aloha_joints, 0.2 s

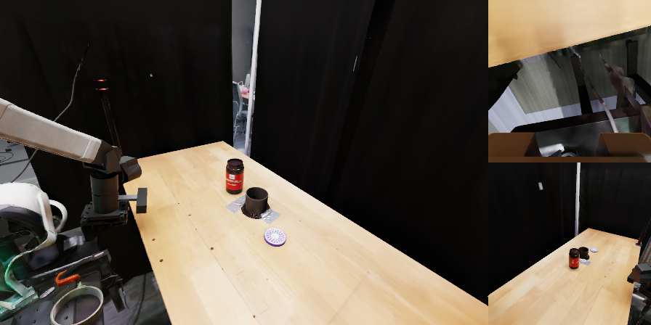R joints 39 113 72 -56 -7 49, 187 224 24, -18 1 -98, -18 -98 3, 16. Camera 321 -329 480, 49 74 -47, 85 -53 5
[0.689, 1.975, 1.255, -0.985, -0.122, 0.859, 0.21]

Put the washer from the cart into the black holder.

[0.669, 1.950, 1.278, -1.033, -0.132, 0.856, 0.00]
